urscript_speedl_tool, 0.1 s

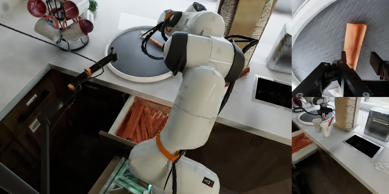R 107 810 988, -33 89 32, -72 -2 -69, 46. Camera 855, -1 78 63, 100 1 0

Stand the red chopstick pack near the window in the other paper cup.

speedl(in_tool([0.002, 0.002, 0.020, 0.00, 0.00, 0.00]), a=5)
rq_move(122)
